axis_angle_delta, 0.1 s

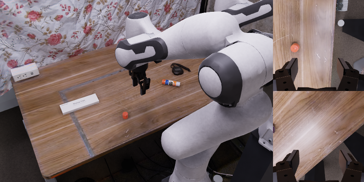R 387 -177 224, -1 0 -100, -70 -72 1, 55. L 361 257 241, -1 -1 -100, -100 -2 1, 55. Camera -398 695 1032, 64 -36 -68, -49 -87 -1

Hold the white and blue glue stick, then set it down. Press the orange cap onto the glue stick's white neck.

right position: 1.7 1.5 -1.6; rotation: -0.01 0.00 1.00 9.5; gripper: 5.5
left position: 1.0 0.4 -1.8; rotation: 0.59 -0.32 -0.74 0.6; gripper: 5.5
